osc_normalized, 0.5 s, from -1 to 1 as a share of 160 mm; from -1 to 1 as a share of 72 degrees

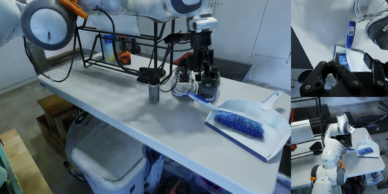R 738 -276 149, -11 -29 -95, 99 3 -12, 63. Camera 147 -597 476, 57 62 -54, 73 -69 -3

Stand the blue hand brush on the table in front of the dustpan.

[0.004, -0.003, -0.002, 0.002, -0.002, 0.001, -0.42]
